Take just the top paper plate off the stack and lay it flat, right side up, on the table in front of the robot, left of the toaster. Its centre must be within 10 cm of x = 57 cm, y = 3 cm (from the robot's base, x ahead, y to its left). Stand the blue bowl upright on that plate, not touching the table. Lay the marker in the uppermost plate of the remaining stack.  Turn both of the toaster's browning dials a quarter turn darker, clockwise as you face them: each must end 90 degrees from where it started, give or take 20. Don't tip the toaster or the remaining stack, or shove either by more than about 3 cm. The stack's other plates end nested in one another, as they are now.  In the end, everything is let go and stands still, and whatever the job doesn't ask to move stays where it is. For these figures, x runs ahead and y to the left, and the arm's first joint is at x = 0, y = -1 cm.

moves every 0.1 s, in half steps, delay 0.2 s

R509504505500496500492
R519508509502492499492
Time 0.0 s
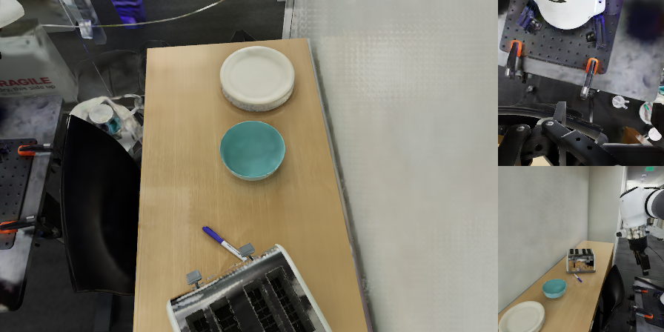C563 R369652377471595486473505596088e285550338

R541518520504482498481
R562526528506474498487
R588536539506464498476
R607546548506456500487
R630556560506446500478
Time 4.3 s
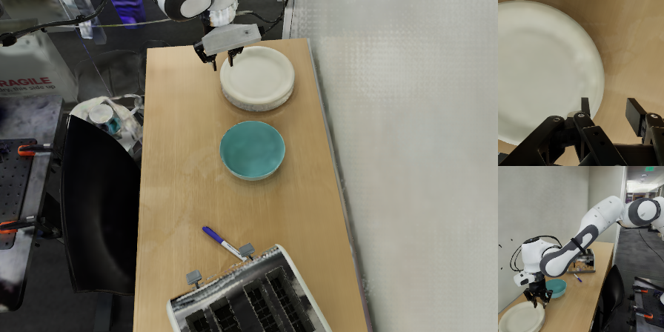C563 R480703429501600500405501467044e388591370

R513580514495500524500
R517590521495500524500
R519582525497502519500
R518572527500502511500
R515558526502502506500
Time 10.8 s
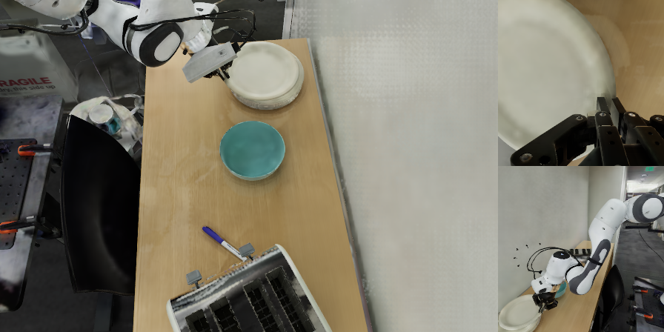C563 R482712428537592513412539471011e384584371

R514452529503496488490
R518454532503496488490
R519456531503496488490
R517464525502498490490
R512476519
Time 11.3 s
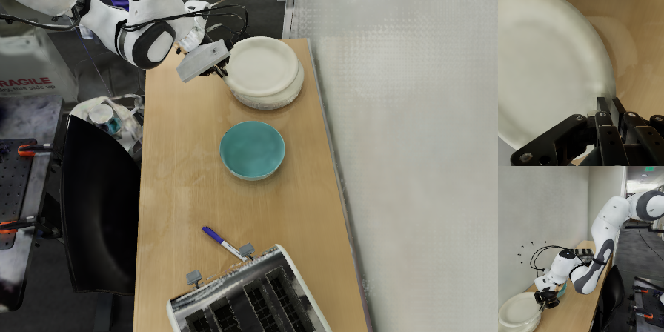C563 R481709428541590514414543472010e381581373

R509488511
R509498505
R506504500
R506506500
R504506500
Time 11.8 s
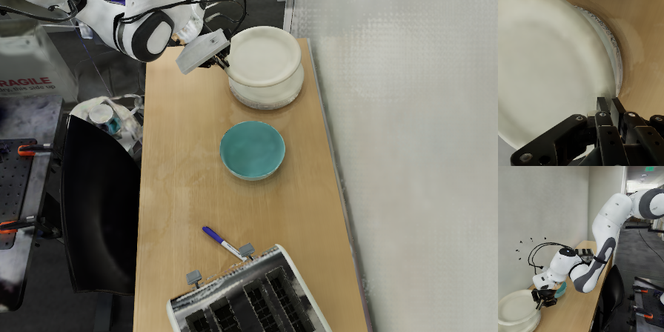C563 R482703431545588516417547471010e380579374

R503506503
R503506503
R503508503
R502506504
R501506502
hold
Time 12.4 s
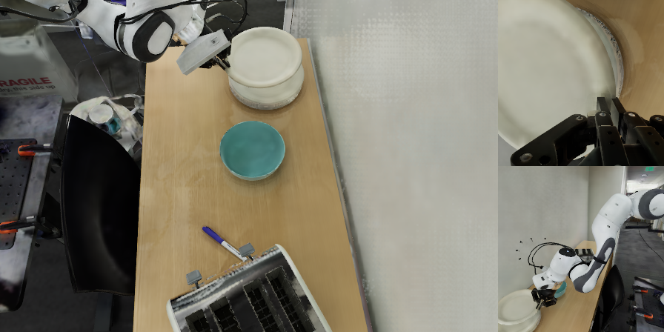C563 R483704431545588515417547472010e380580374

hold
hold
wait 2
R490498498500504500490
R482496493501508502490
R461494484499518503490
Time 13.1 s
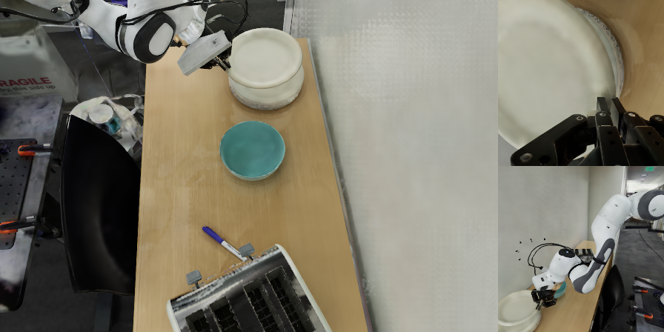C563 R483705431545588515417547472010e380580374

R441492473499528503490
R411486459499540503490
R388478451500550504490
R371472441500558504490
R363468436502564506490
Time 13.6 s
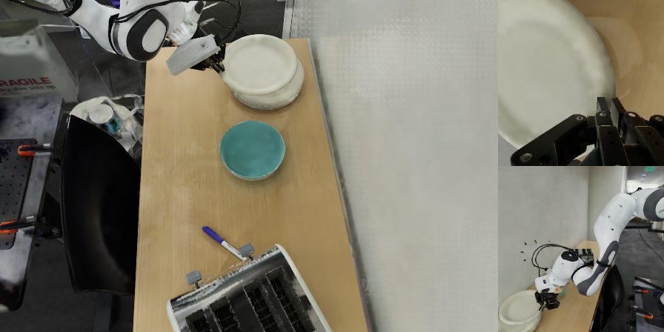C563 R477706429546588509413547484010e375578380

R360470431503568507490
R361474426503570507490
R370478418502572510490
R377480415502572510490
R390484409502572510490
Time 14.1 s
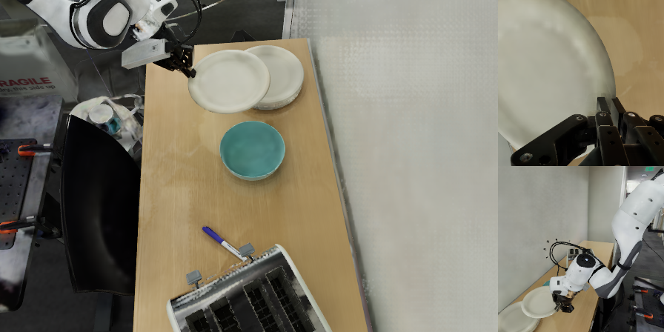C563 R457704421546589492413547518010e357569390

R401486405502570510490
R417492396505570511490
R429498389505570511490
R446510382505568511490
R458518379505566511490
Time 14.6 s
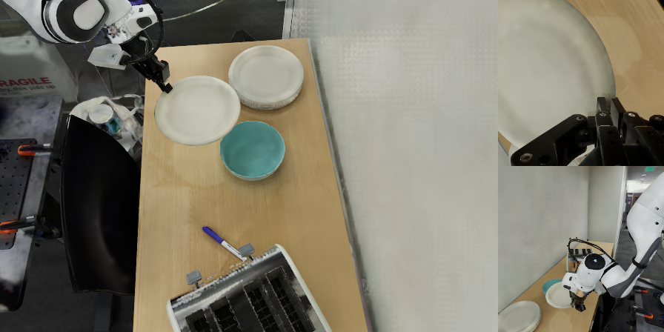C563 R443703407537589475428545553010e347564392

R469534385504560509490
R479546394504554509490
R487560412504542509490e550524494
R488572431501534508490e555534503
R491574458503524507490
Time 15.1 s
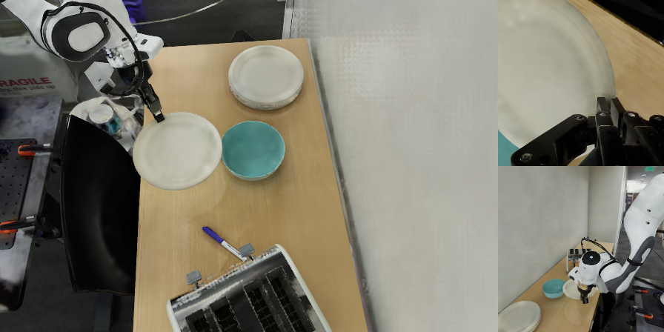C563 R440707388525591466449542575010e349564390

R496572480502516506490
R498566494503508503490
R498560501503506501490
R496550502
R498540501
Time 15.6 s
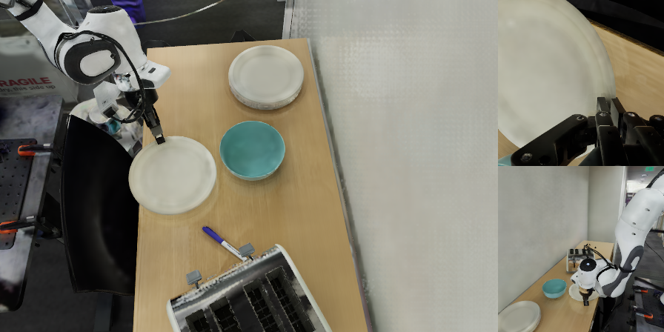C563 R439720379517591463459541581010e357571392

R498526501503504503490
R500518500503504503490
R498510501505504502490
R497506499505504502490
R496504500505504502490
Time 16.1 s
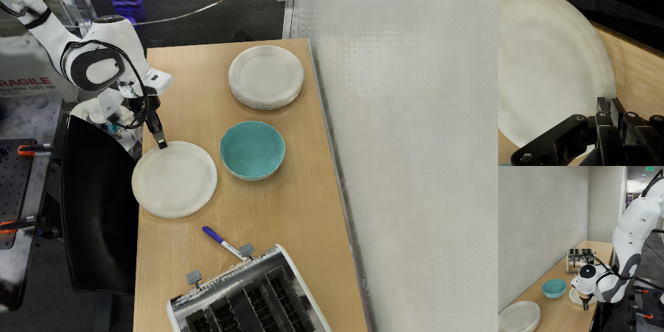C563 R439726379517591462459542581010e360576395

R493502499503504503490
R494502500503504503490
R494502500503504503490
R493502499
R495502498
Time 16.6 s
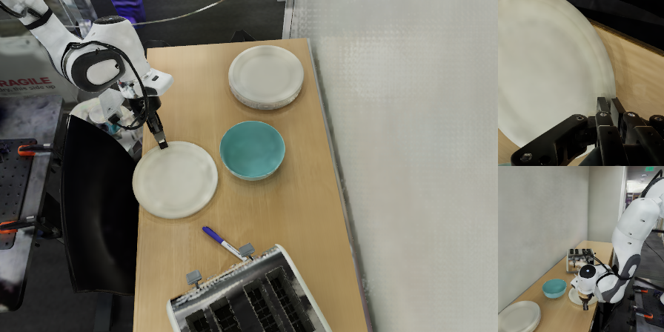C563 R439727379518591462460541582010e360576395

R493502499
R495500498
R495498498
R496498500
R496498500
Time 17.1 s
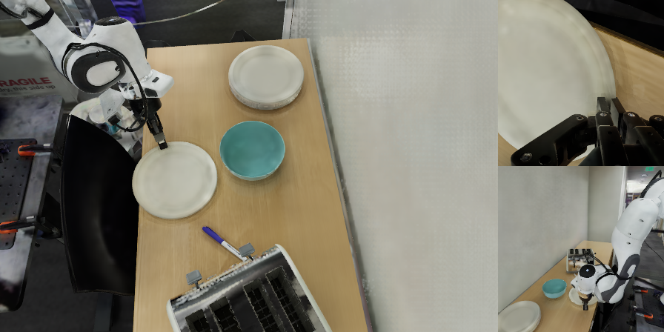C563 R439727379516592463461540583010e361576395

R496498500501498502531
R496496500501500502531
R496496500501500502530
R497494499500500500520
R500494500500500500510
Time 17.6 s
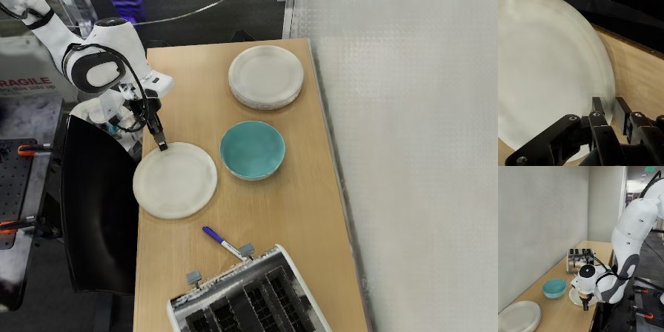C563 R439728379516592463460540583025e361576395

R500494500
R499496498
R499496498
hold
hold
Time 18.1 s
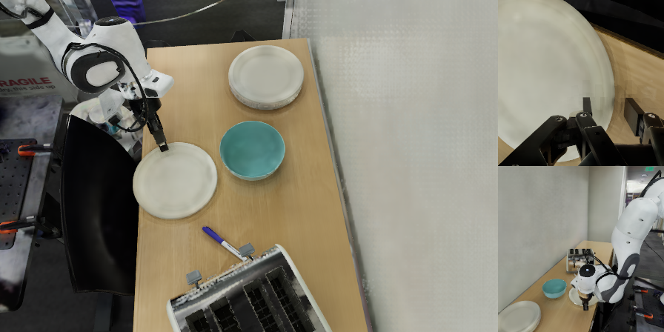C563 R439727380516592464460539583041e361576394

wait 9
R499496503
R499492503
R498482505
R497474508500502500500
R502464499503506497500
R506460489504512494500
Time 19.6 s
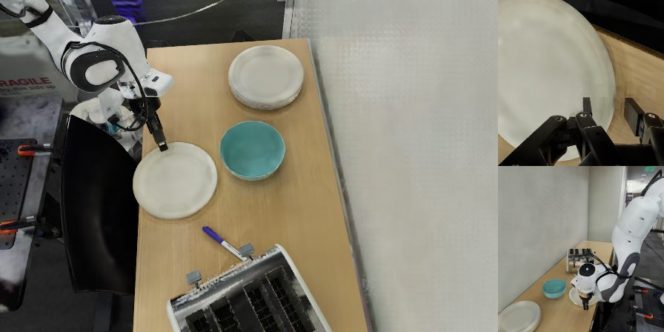C563 R439726379516592464460540583041e360575394

R517458467509520490500
R525458451512530486500
R540464425516542480500
R554470408520550476500
R570478388524556470500
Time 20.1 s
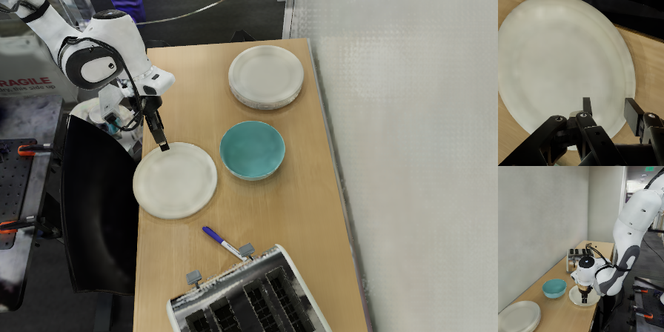C563 R442719374516592464469539587041e360571390

R580484375525562468500
R586486370527564465500
R591488371526564463500
R596490377528564462500
R599492380528564462500
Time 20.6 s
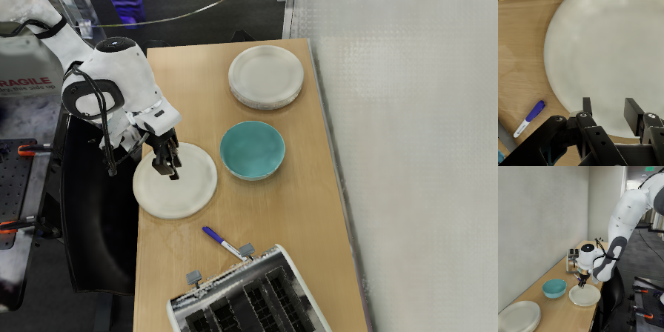C563 R453714353519593468502532595041e366569381

R596494388525560466500
R593496396523558467500
R582502416519550473500
R573508430516542476500
R559516454511532480500
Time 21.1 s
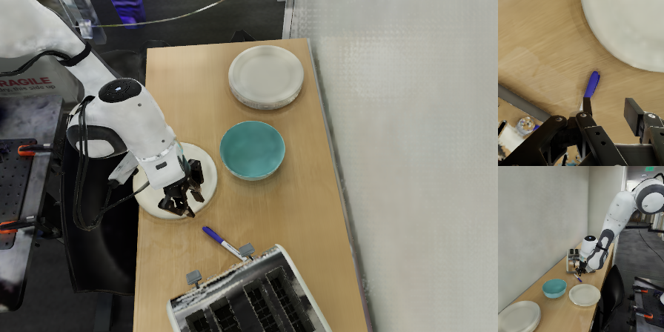C563 R469709325526593474545512588041e376570365

R549520466508526484500
R535522485505518487500
R526524495504512490500
R520524502502508490500
R519522503501506493500
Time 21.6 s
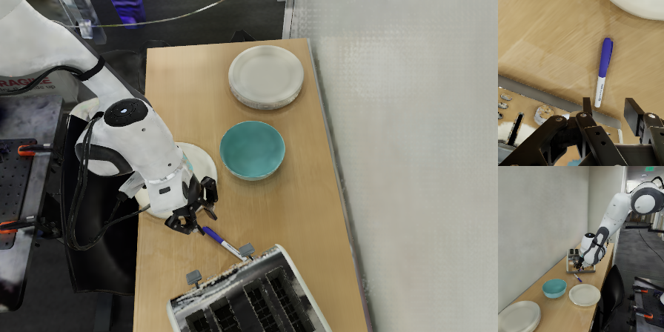C563 R476707316529592475559503581041e380572359

R516522502501506493500
R516522502501506493500
R513520501500504494500
R510516498
R506508498
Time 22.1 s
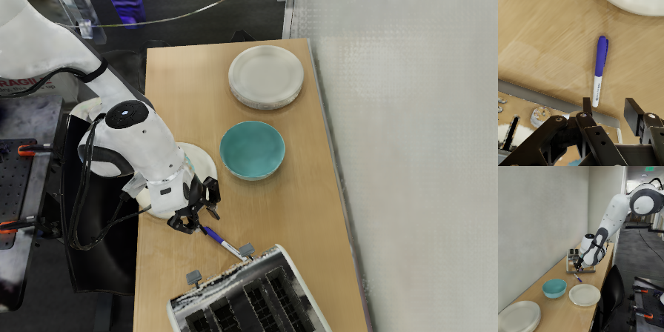C563 R477709317531592475561501579041e381573358

R504500498
R502496499
R500494500
R498494501
R496496502
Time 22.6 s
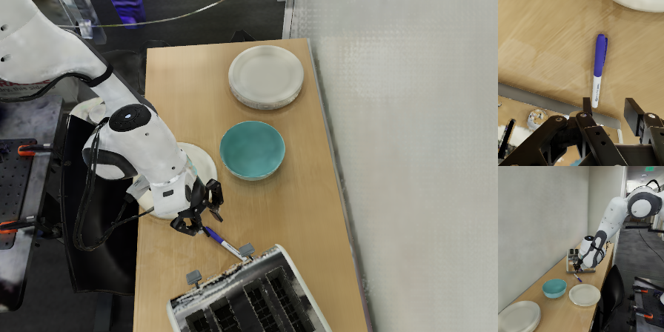C563 R478711316532591474562501579041e383576359

R494496502
R494496502
R494496502
R494496502
R494496502
R498504501
R499514498
R508534492
R513554486
R524576479
R534592473498496501500
R540594472
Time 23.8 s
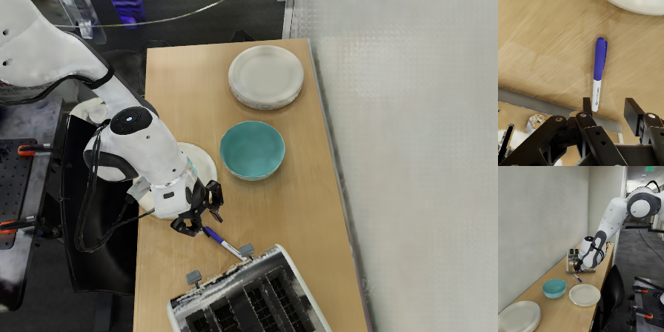C563 R478713316531592476562500578041e384577357

R540588472497494499500
R538572477497494497500
R532558482497494497500
R527542487497494497500
R522534491496496500500
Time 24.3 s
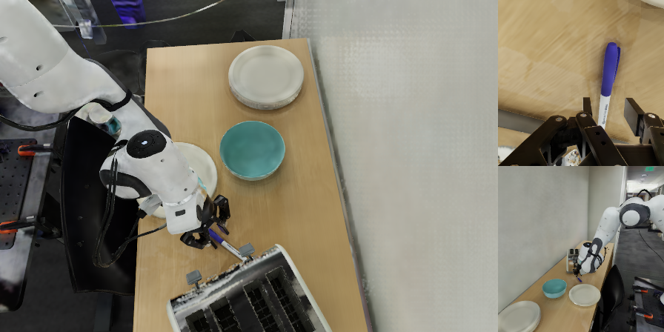C563 R482726313531592476562500578041e390587353

R517524493
R513520495
R508518494
R507518495
R506518493
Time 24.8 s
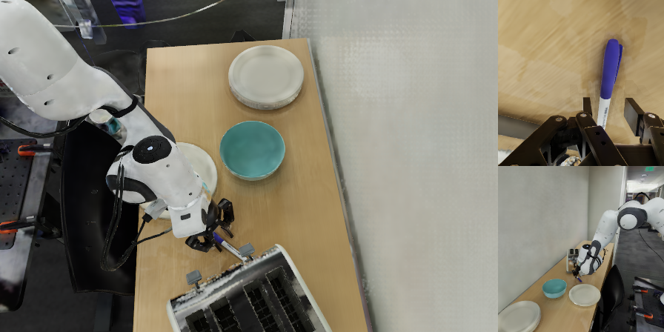C563 R484729312531592476562499579041e392590353

R506516493
R504512494
R504506494
hold
hold
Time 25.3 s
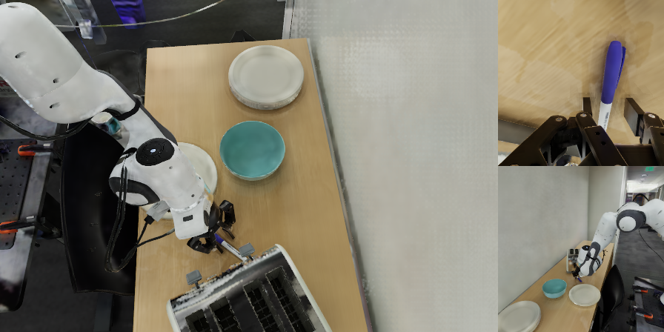C563 R485731312531592475561500579041e393592353

R499496503
R497496503
R497496503
R496498502
R496498502
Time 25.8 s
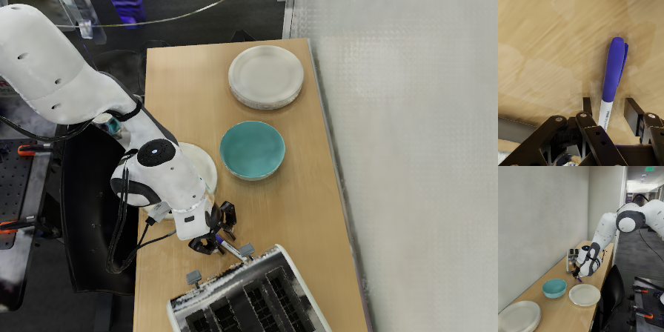C563 R485731311531592475561501579041e393593353

R496498500
R496498500
R496498500
R496498502502500499460
R496498502502500499460
R496498502502500499463
R496498502502500499473
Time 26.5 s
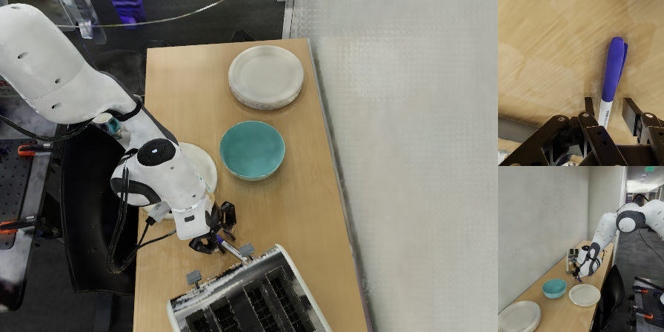C563 R485731311531591475561501579032e393593353

R498496501502500499483
R499496503502500499487
R499496503502500499488
R501498502502500499488
hold
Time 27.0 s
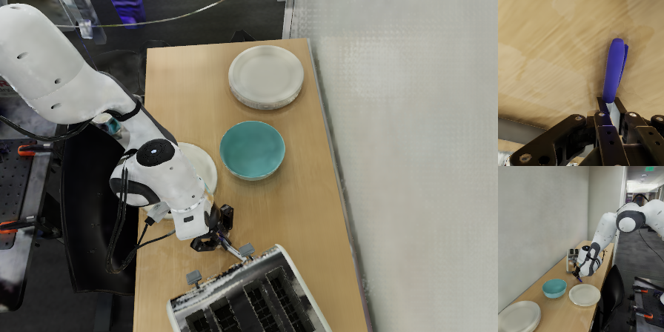C563 R485731311531592475561501579012e393593353

hold
hold
hold
R497494503
R495488504
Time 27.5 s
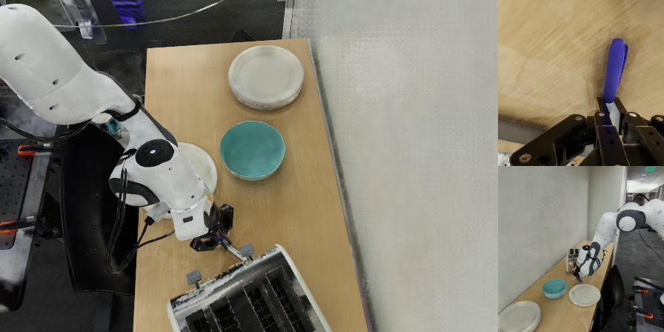C563 R485731311532592475561500579012e393592352

R490472508
R487458514
R486442534498494501490
R485430552498490501490
R491424577496486502490
R496424595497482503490
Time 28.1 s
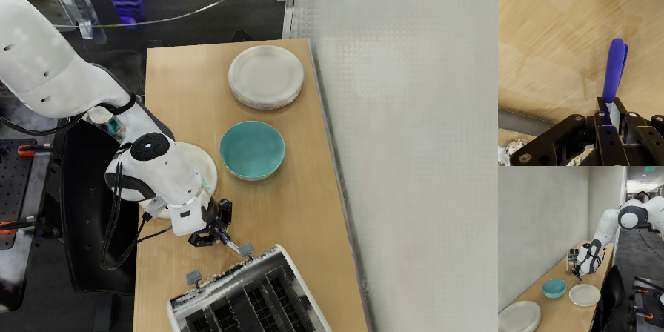C563 R484725314533591477560499580012e391588354

R507430619498476505490
R513438633498472505490
R520446641498468505490
R526454645496466506490
R530462648496466506490
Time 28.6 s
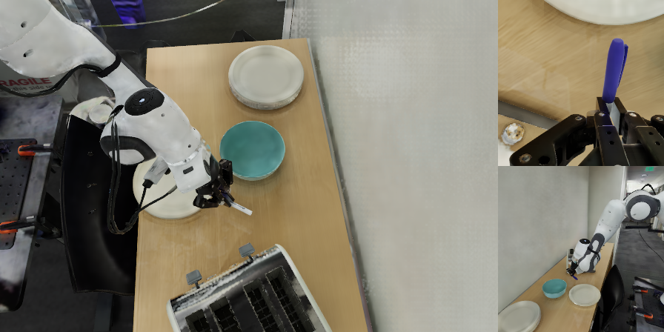C563 R487712336538591482547498588012e384579361

R536466652496466506490
R543472653498466505490
R545478654498464505490
R548484656497464503490
R550488655495464504490
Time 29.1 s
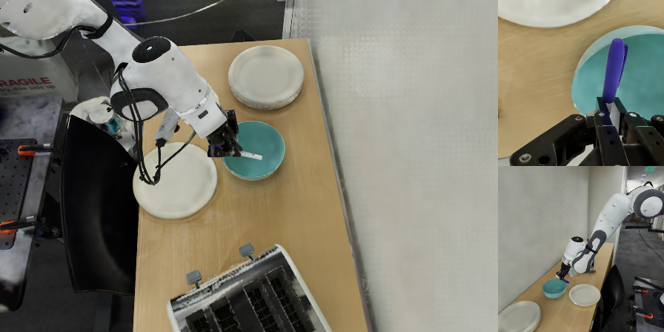C563 R493705366541591491525498597012e380576368

R553498656495464504490
R556508659495464504490
R559520662494464502490
R561528661494464502490
R562538663494464502490
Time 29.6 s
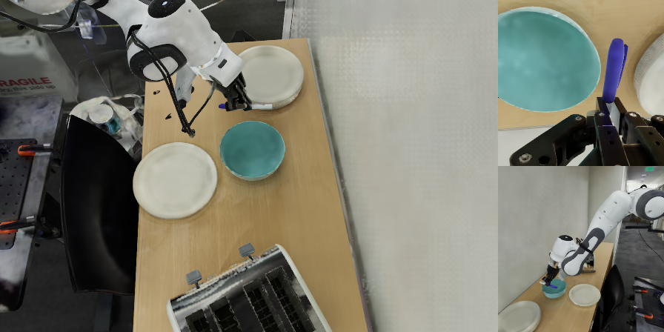C563 R499699396541591502500498600012e380579373

R563544665494464502490
R561554655494468502490
R559564645494470500490
R553578621496476500490
R544590601496480500490
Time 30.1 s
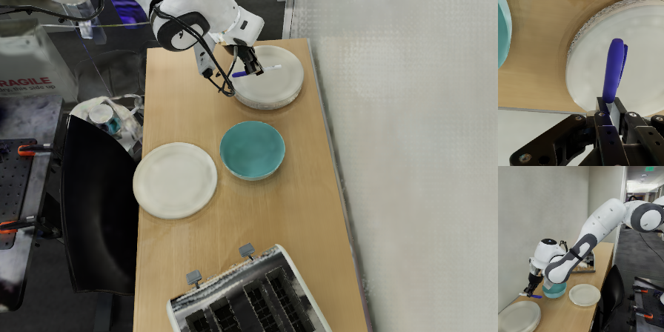C563 R506699423540591510479498598012e384589377

R535600572496486500490
R525604550496490500490
R518598532496494502490
R511590521
R507574517
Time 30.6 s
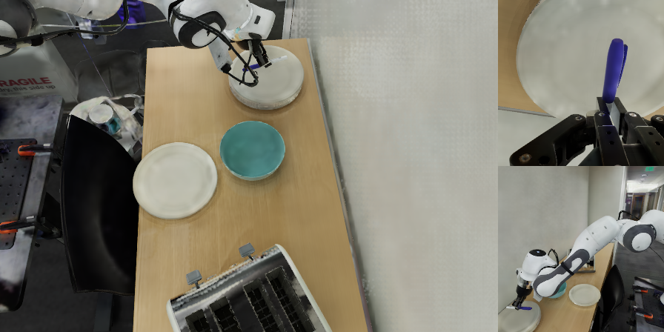C563 R512709438539591514467499594012e389608381

R504562514
R499550513
R497542514
R493536514
R493534514
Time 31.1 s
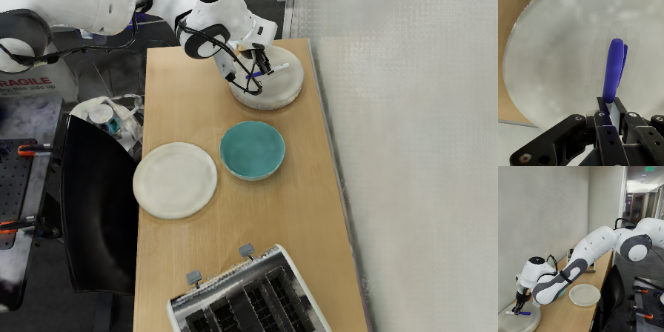C563 R514719440539591515466499594012e390619382

R490532513
R489532511
R489532511
R489532511
R494526511
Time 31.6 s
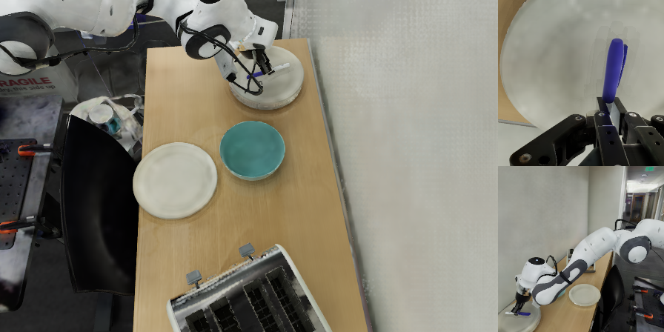C563 R514719440539591515466499594012e391621382

R498516512
R501504508
R502496506
R504492498
R502494495
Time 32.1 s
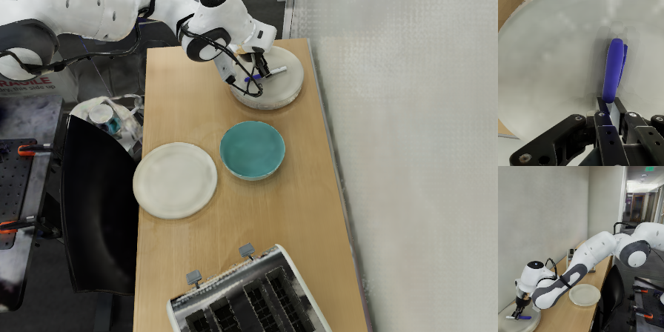C563 R512724442537592514465499594012e390625382

R500498494
R498500494
R497500497
R496500500
R496500500
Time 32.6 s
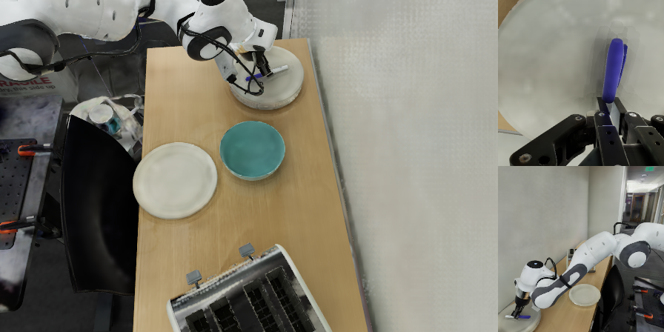C563 R513723441538592514465500594012e390625382

R496500500
R497500497
R497500497
hold
hold
hold
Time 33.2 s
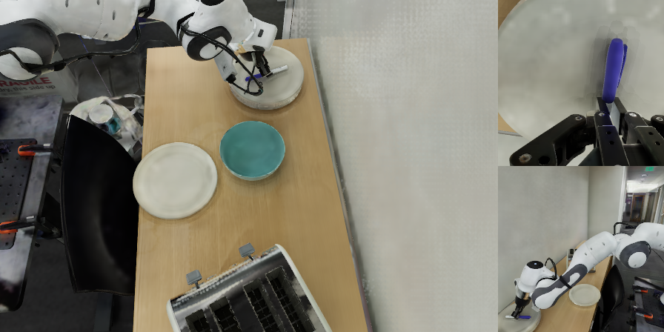C563 R513723441538592514465500594012e390625382

R500496500
R500496500
hold
hold
R498500501500500500519
R498500501500500500519
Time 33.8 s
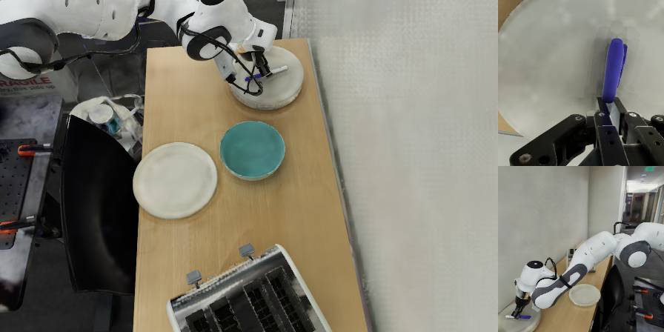C563 R513723441538592514466500594012e390625382

R498500501500500500518
R501500502500500500510
hold
hold
hold
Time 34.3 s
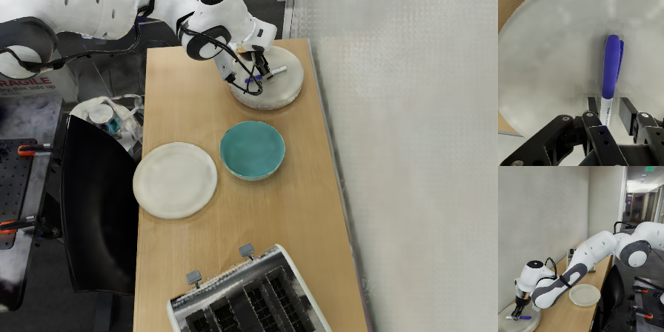C563 R513723441537592513466500594031e390623383

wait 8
R495498498
R487496495
R470494486
R454488478
R440486471
R427486466
R423488465
R420492464
R429496469
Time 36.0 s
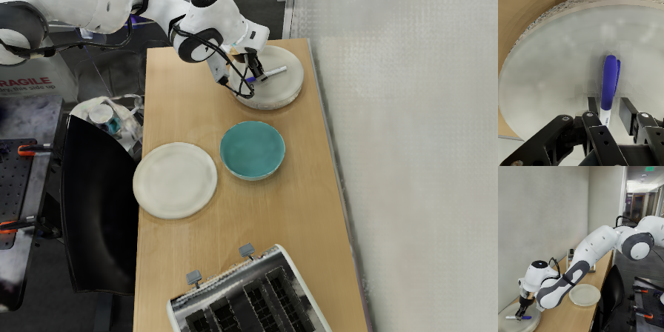C563 R507723439538592514466500594031e389615383

R436500473
R447500477
R454498483
R459494485
R462492488
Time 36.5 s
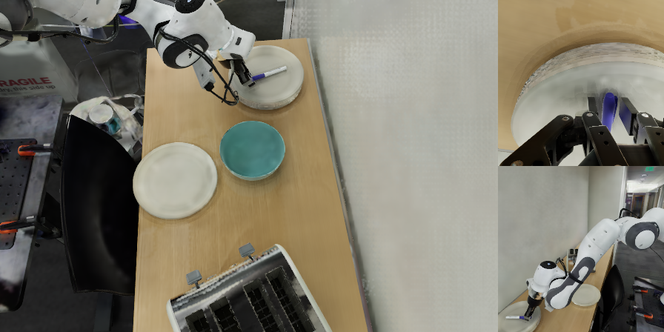C563 R499724434537592513466501594031e387605383

R465490489
R465490489
R465492489
R463492490
R466494492
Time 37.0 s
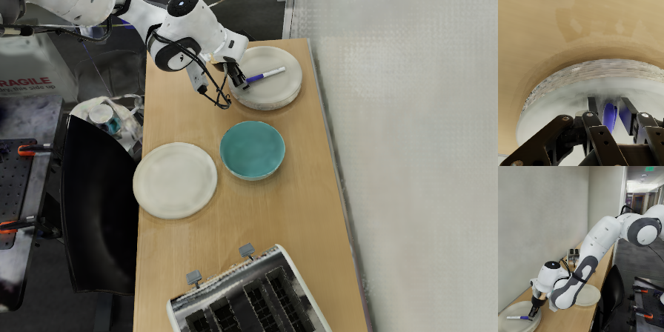C563 R495724432537592513466501594031e386601383

R471494493
R476496495
R479496496
R481496497
R484496498
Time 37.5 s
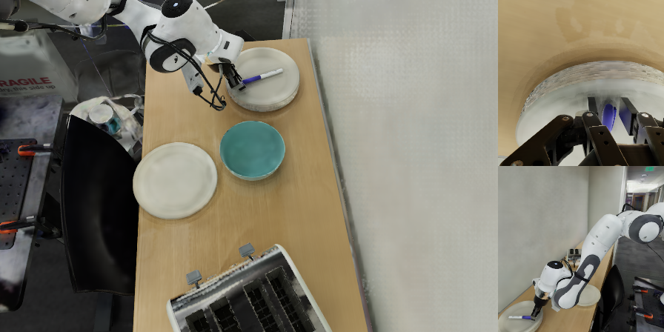C563 R492724431537592513466501594031e385599383

R485496500
R485496500
R487496501
R489496500
R494498500
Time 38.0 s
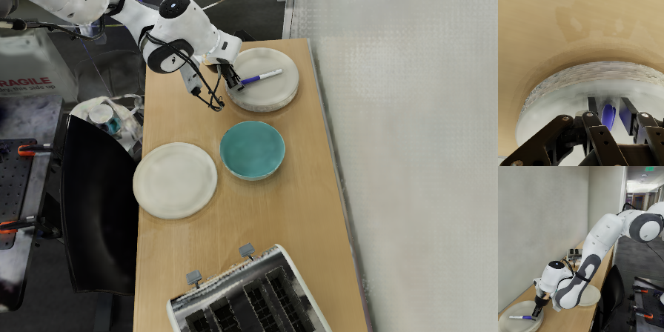C563 R491723431537592513466501594031e385598383

hold
hold
R503500503
R503500503
R503500503
